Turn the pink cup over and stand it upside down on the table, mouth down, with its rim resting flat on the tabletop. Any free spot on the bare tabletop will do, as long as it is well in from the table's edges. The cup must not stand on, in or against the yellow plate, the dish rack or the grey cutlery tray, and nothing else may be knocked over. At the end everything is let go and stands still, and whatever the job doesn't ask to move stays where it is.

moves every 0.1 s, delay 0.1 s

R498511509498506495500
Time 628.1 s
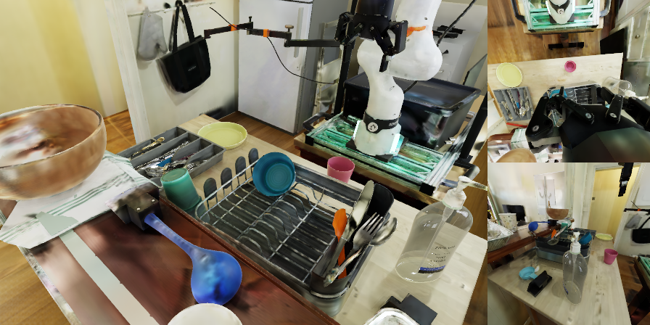C535 R569563427505600505569500428089e636499520

R497523519496512489500
R497522518496512489500
R496526522495515487500
R498527522494517486500
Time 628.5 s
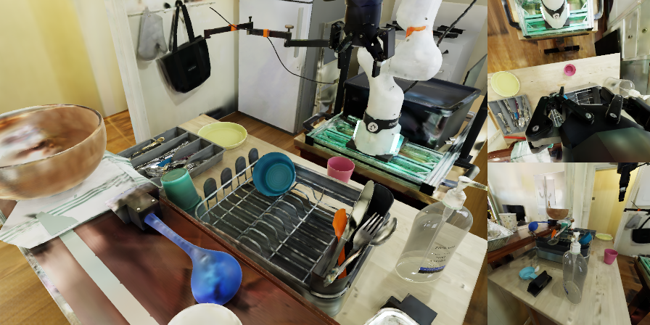C535 R567568431514599503562493422089e636499520

R499531524493520484500
R498534525493522483500
R499535525492522482500
R500534523492522482500
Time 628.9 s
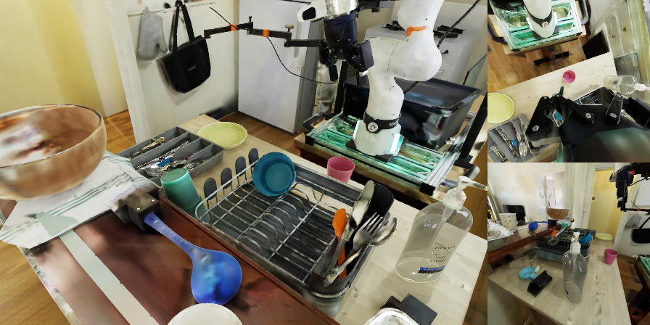C535 R566578439531595494545480413089e635499521

R500534520493522482500
R500534518493522482500
R499534516493522482500
R499533514493522482500
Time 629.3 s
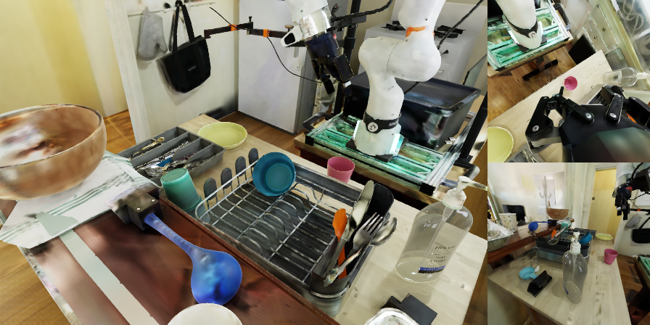C535 R565589446545587480520468407089e633499521

R499533513493522482500
R498532512493522482500
R498532511493522482500
R498532510493521482500
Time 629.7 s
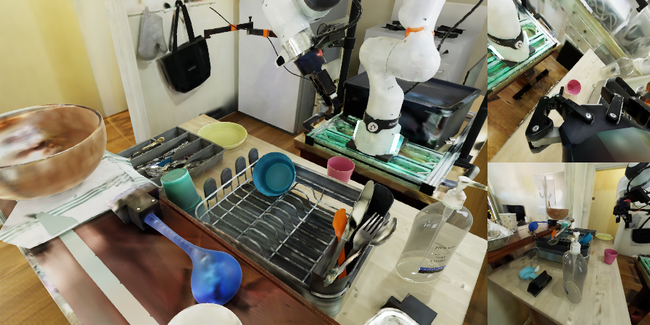C535 R565598451554577466495462408089e630499520

R498532508493521482500
R498532507492521482500
R498532506492521482500
R498532505493521482500
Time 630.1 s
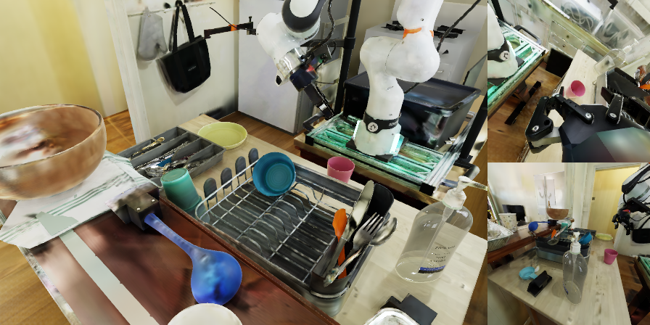C535 R566608454558562447465460415089e621498516

R498532504493521482500
R499532503493521481500
R500531502493521481500
R501530501492521481500
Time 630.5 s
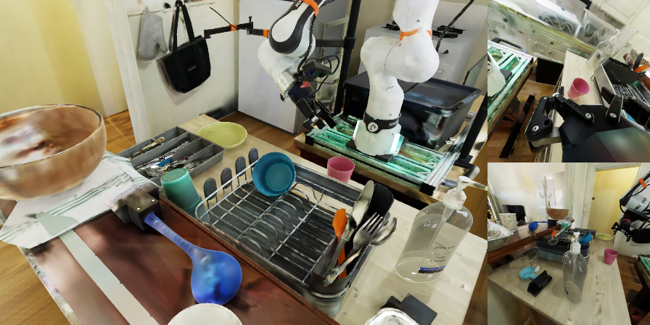C535 R566618456554548431440465428089e611499511

R501528500492521481500
R501528499492521481500
R501528498492521481500
R501528497492521481500
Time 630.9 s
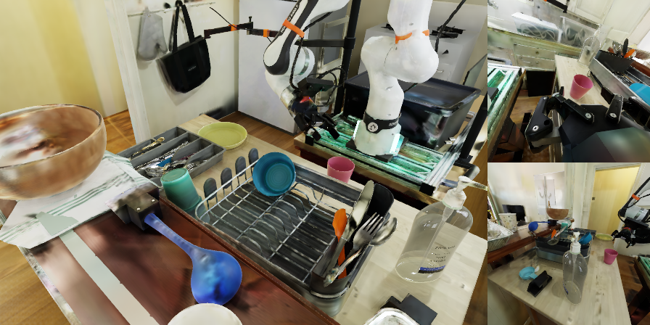C535 R567627455546533417420475446089e597502505

R501526496492519482500
R501523496493517484500
R500519496493515487500
R499512496495510492500
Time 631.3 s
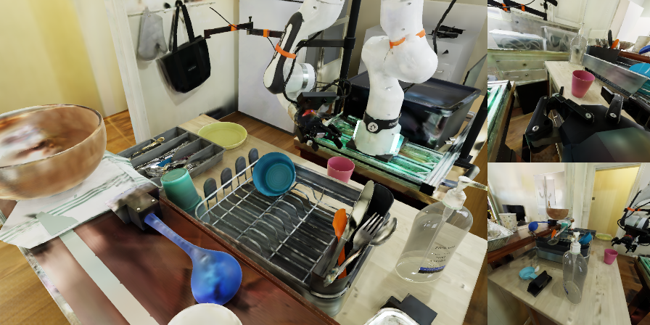C535 R568635454534521408408488463089e584509499

R499509496495509493500
R498505495496508494500
R498504494496508494500
R499505494496508495500
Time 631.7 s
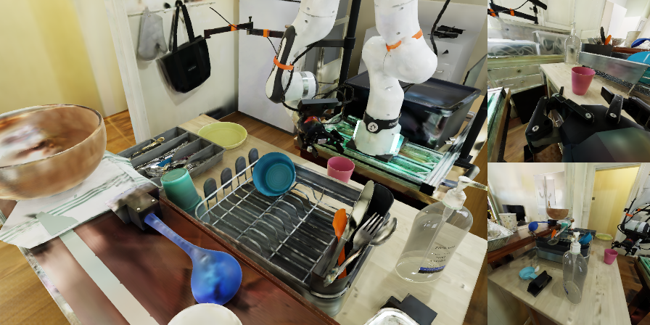C535 R569639454528517405404494471089e576514496

R499505494495508494500
R500505495495509494500
R499503497496507496500
R499501498497505498500
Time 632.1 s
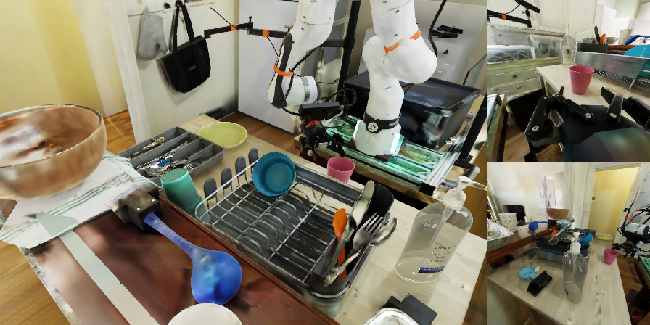C535 R570642452522513403403500478089e573517494

R497498498497503500500
R496496497497502500500
R496495497497502500500
R496496498498502500500
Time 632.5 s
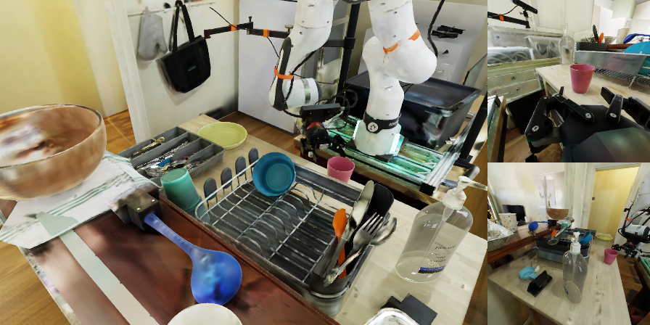C535 R570643452521512403402501479089e571518494

R497497499
R498498499
hold
hold
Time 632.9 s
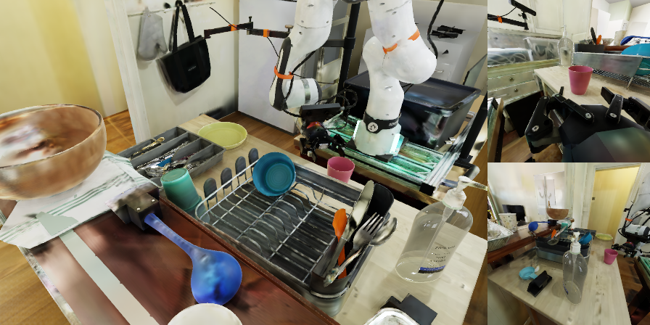C535 R569642452519511402402501481089e571518495

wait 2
R500504486496500500500
R500507473493500499500
R501510473494499499500
R504512473496498499500
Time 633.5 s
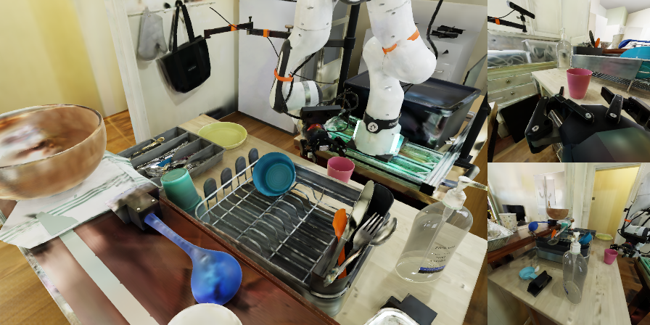C535 R569641447518507402402500482089e569520494

R503511476497499499500
R503508477
R503507480
R503506484
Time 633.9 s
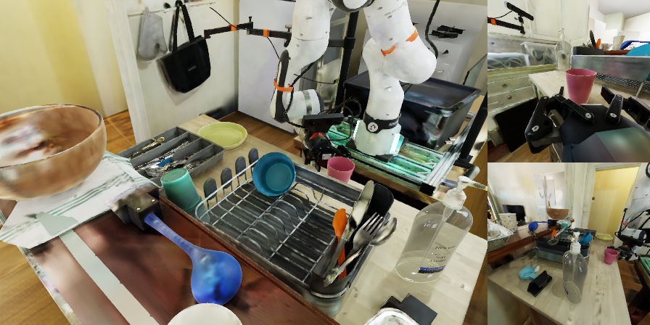C535 R570643440517503402401500483089e567524490

R503505486
R502505488
R502505489
R503505489
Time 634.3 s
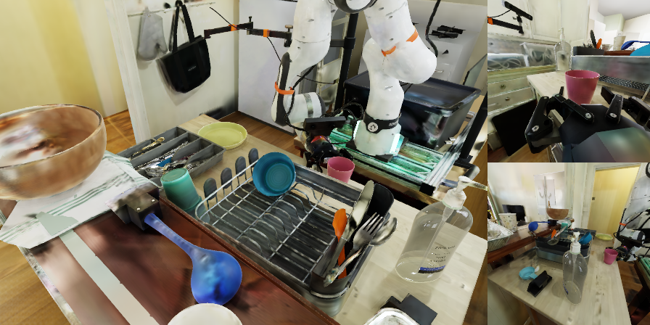C535 R570643436517502401401500483089e567524488

R503506489
R504506490
R503506493502498500500
R503506496502498500500
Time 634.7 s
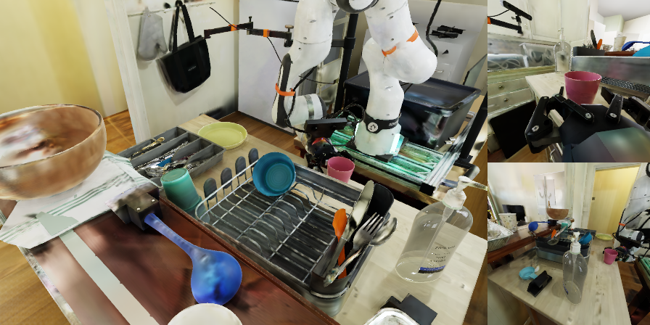C535 R571643433517501401401500483089e567524487

R502507498502498500500
R502507499502498500500
R502507499502498500500
R502507499502498500500
R501506499502498500500
R501505500
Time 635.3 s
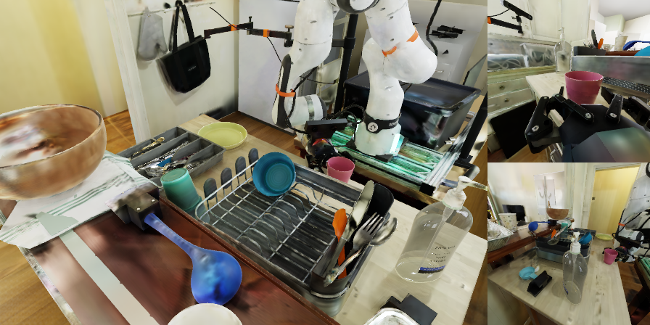C535 R571644432518501402402500482089e567524486

R500503500
hold
hold
R499500502
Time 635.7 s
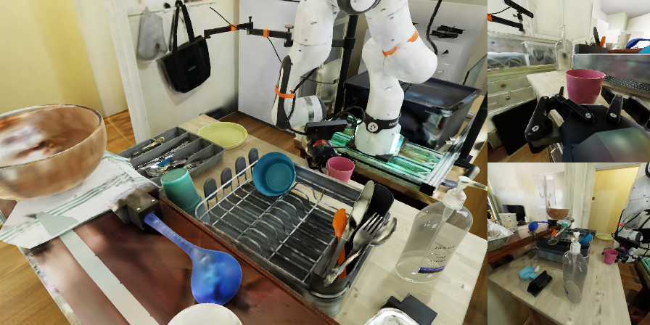C535 R572645432519502402402500481089e567525485

R499499502
hold
hold
hold
hold
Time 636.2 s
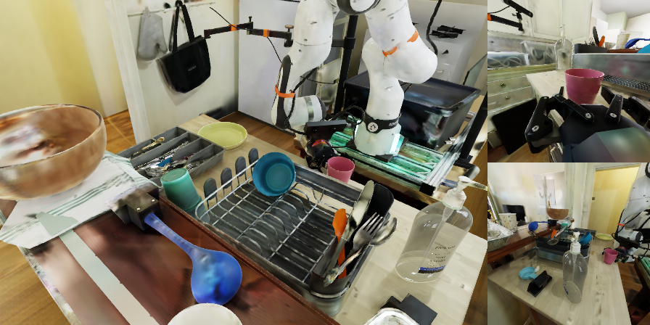C535 R571645432519503402402500481089e567525485

hold
R501499500500500499460
R501499500500500499460
R501499500500500500460
R500499500500500500460
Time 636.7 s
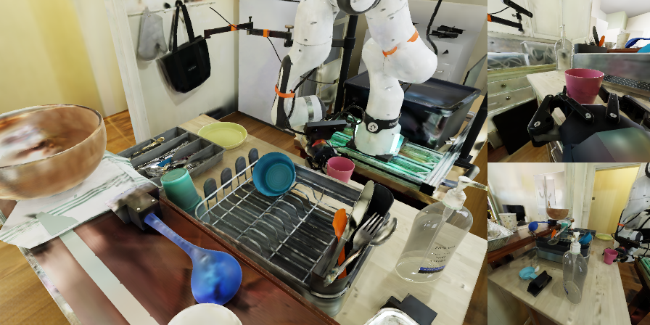C535 R571645432519503402402500481072e567525485

R500499500500500500460
R500499500500500500460
R500499500500500500460
hold
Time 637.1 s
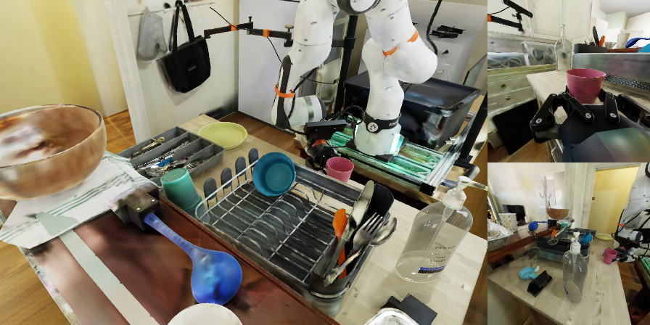C535 R571645432519503402402500481066e567525486

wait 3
R496490502500508500490
R493481504500517500490
R483474510499524500490
R476468515499528501490
R467467521498528502490
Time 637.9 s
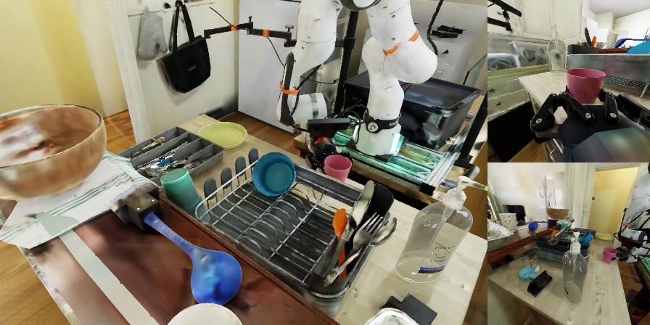C535 R568643433505504400400502495066e569522487

R461469525498527503490
R463473524498523503490
R462477525498520502490
R460480525498519501490
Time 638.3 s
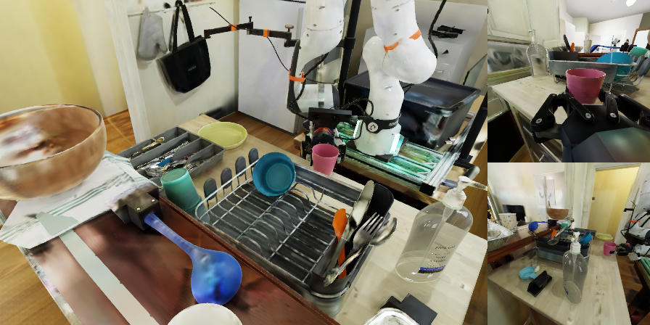C535 R558637440481503402402501519066e574516493

R458482526498518501490
R456484527498517501490
R456485527499516501490
R456486528499516501490
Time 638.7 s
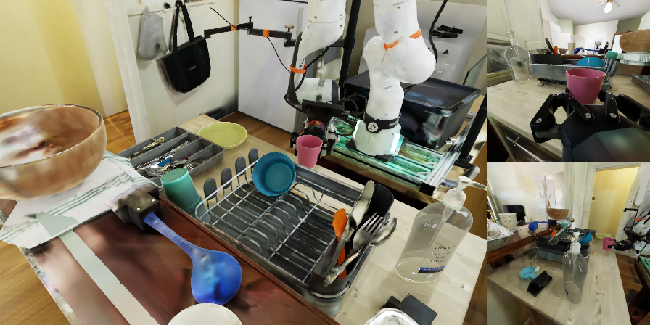C535 R546634447465503406406501535066e577513498

R456488528499515501490
R455491528499514501490
R454493528500513501490
R453495529500512501490
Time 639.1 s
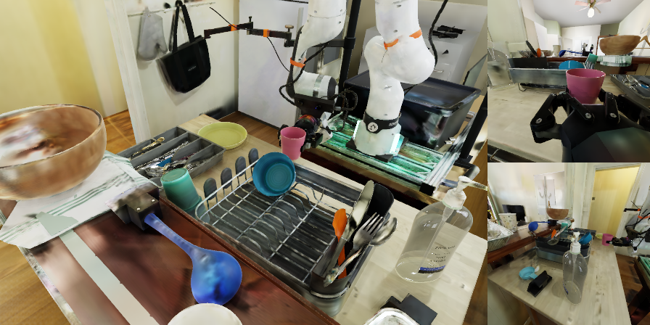C535 R536631453453501412412501547066e579511500

R453496529501511500490
R455497527501510500490
R465498521501507500490
R470498518501506500490
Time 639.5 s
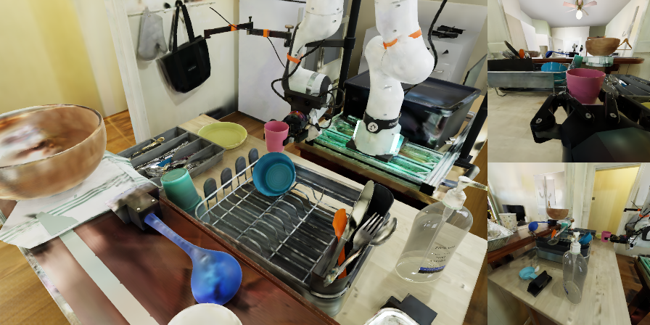C535 R522629462443501418418501557066e578511502

R473500516501506500490
R475500516501506500490
R477501514501505500490
R480502513501504500490
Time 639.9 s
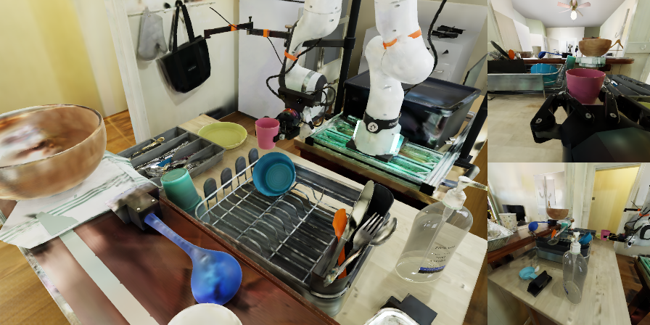C535 R516628465439501421421501561066e578511503

R482502511501504500490
R484503511501503500490
R485504510501503500490
R485504510501503500490
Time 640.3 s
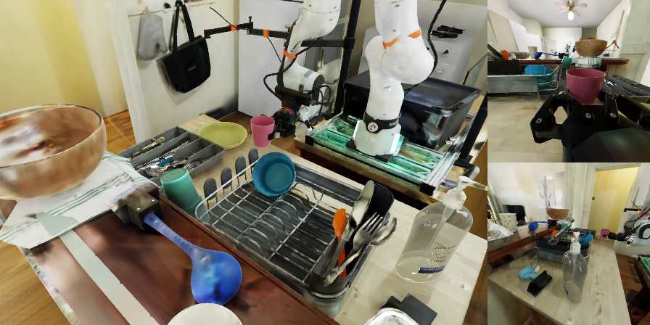C535 R512628467437500423423501563066e578511503

R485505510502503500490
R488506508502503500490
R490506507
R492506506
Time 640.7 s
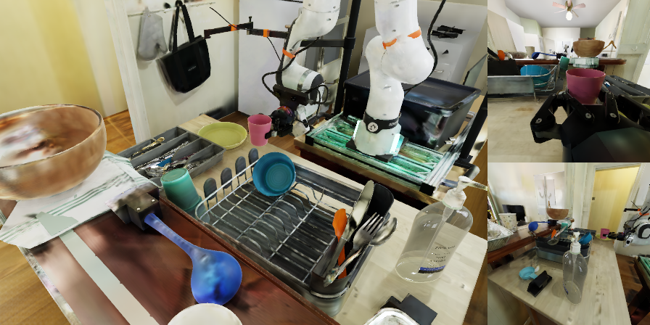C535 R510628469435500424424501565066e578511503

R493506505
R493506505
R493506505
R494505503
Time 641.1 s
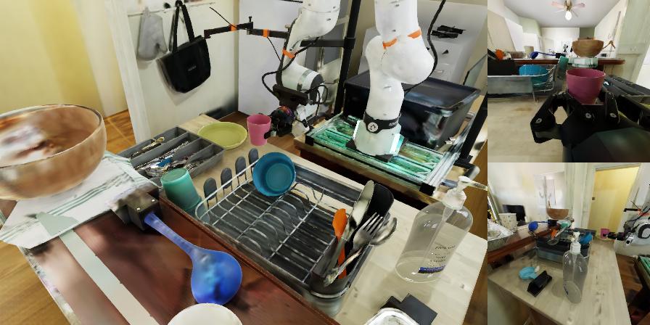C535 R509628470435501424424501565066e578511503

R496504501
R498503499
R500502498
R501501499
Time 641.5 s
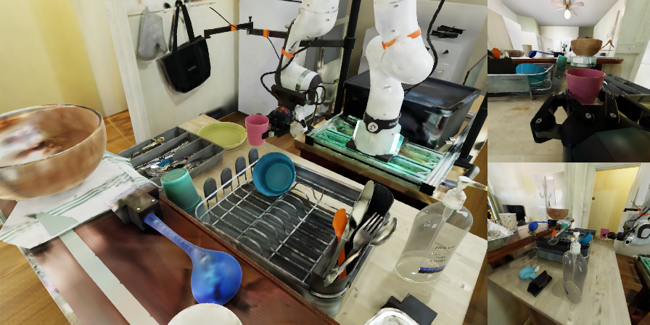C535 R508629470434501425425500566066e578512504

R501500499
hold
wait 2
R500499500516499519490
R500499500532499537490
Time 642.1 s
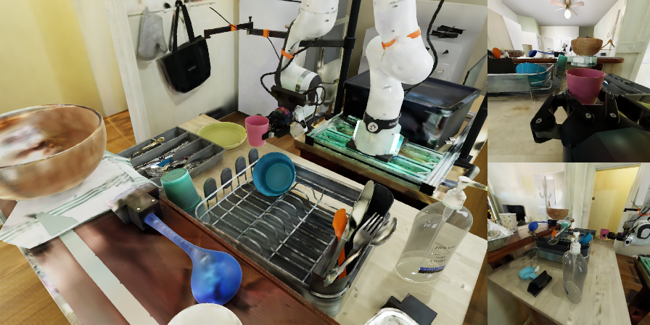C535 R508629470434501425425498566066e577512504

R501499500544499550490
R501500500550499557490
R502500500552499560490
R502499499554499563490
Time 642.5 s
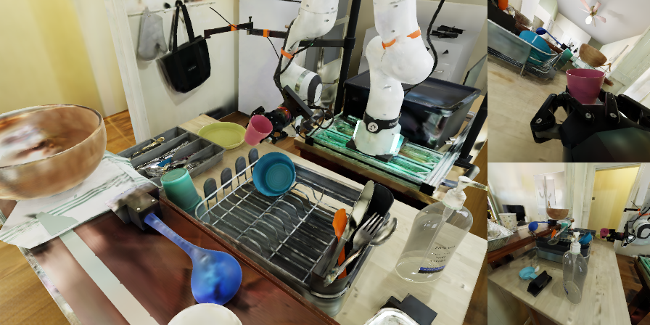C535 R508629470434502425434450556066e577512503

R502499499555498564490
R502499499556498566490
R502498499557498567490
R502498500558498568490
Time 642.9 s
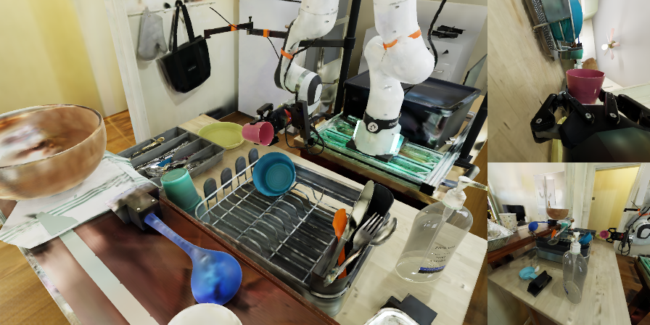C535 R508629470434502425486401509066e577512501

R502498500559498569490
R502498499560498570490
R502498499560498571490
R502498499561498572490
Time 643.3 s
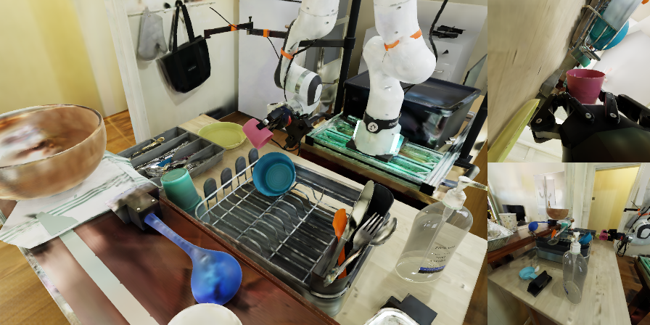C535 R508630470434502425543419460066e577513499

R502508499551498561490
R501519498542499550490
R501519498527499533490
R502525496518498521490
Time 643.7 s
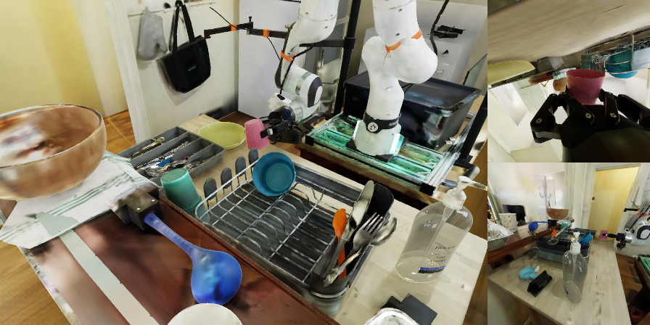C535 R507631471433501426572476435066e574516494

R502525495513497514490e479545438
R500523498510497511490
R500520498508497509490
R500512500506497507490e493534460
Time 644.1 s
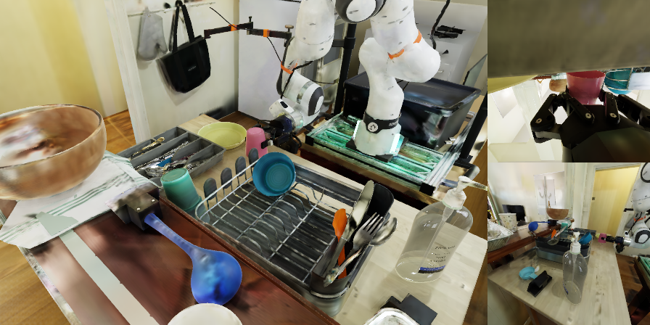C535 R508639469433502426574493433066e569526479

R499508501504498506490e496531464
R499506500503498505490
R500506499502498503490
R499505500501498503490e500527471
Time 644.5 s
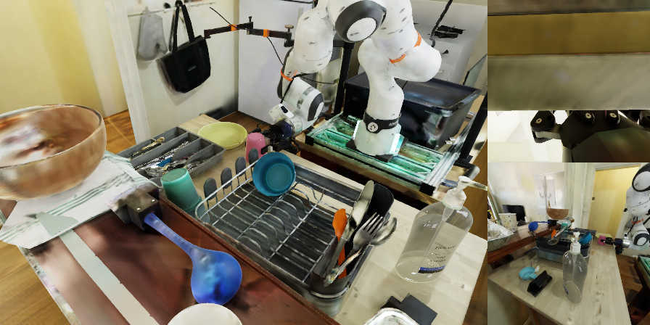C535 R508643469433502425575498433066e567534471

R498501500e503525471
R499503499
R500505498501497501490
R501505499e502519480
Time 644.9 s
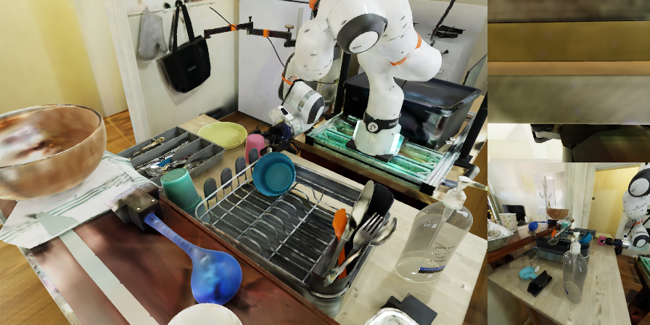C535 R507644469433500426574499433066e566539466

R501505499e502515484
R501505499
R501505499502498500490
R501505499502498500490
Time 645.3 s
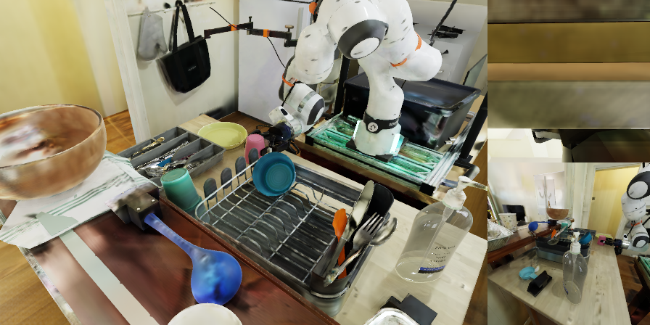C535 R507644469433499426574499433066e567541464

R501505499
R501505500
R501505500
R501505500
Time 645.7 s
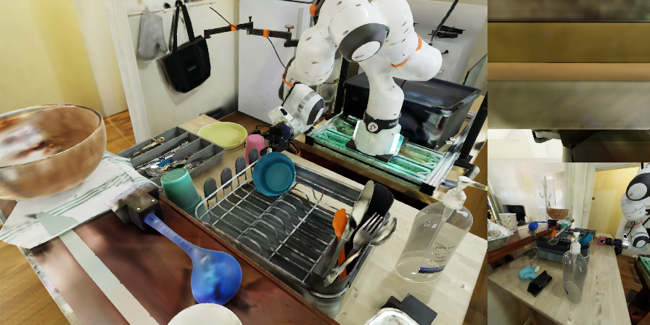C535 R507644469434500425575500434066e567542462

R501505500
R501505500
R501505500
R501505500
R501505500501500499523
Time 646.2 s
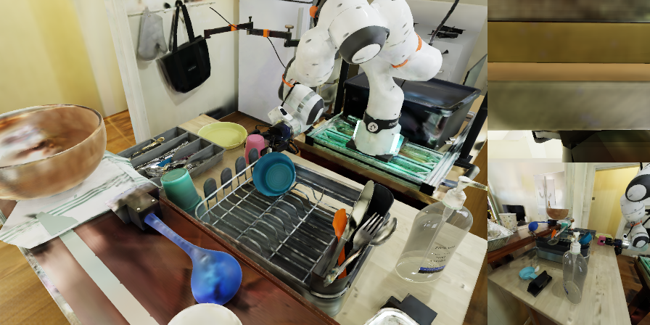C535 R507644469434500425575500434066e567543461

R501505500501500499523
R501504500501500499523
R500501499500500499516
R498496499499500501507
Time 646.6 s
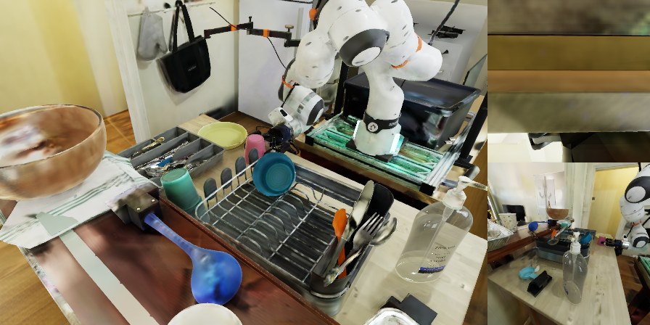C535 R508646469435502424576500435086e567544461

R497493499
R498493499
R499494500
R499494501
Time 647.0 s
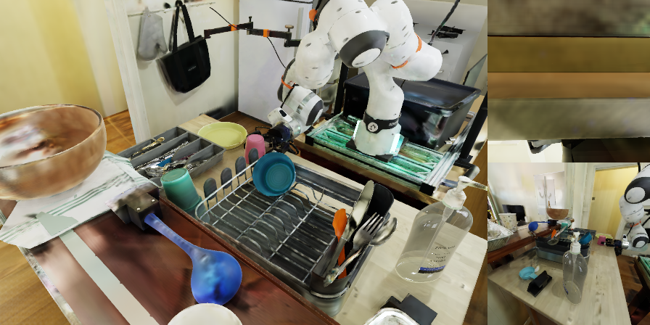C535 R507646469435502424576500435089e567545460

R499494501
R499494501
R500495501
R508489510
R516486516
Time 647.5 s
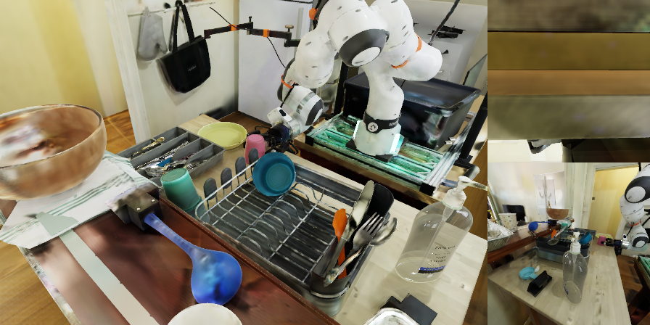C535 R507645469435501424576500435089e567544461

R521483521
R518486517e506502491
R521477519e511499488
R524469519
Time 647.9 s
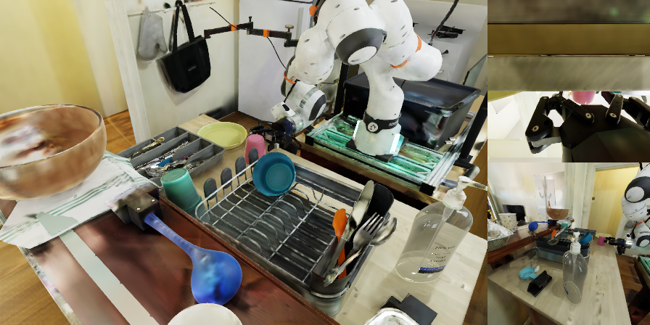C535 R510641475434500425575500434089e566543462

R521475514
R516484507
R511493500
R508496496
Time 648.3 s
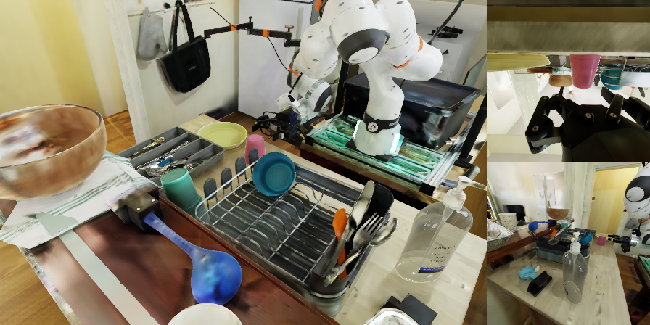C535 R514635480433500426574500433089e568542461

R506497496
R505497497
R504497498
R503499500
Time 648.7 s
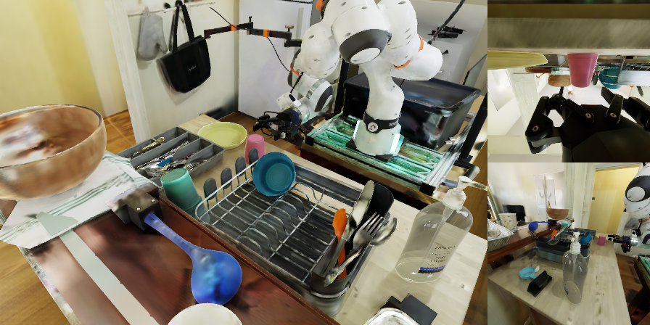C535 R515634479434500425575500434089e569542460

R502500500
R501502501e502504494
R501502501
R500503501
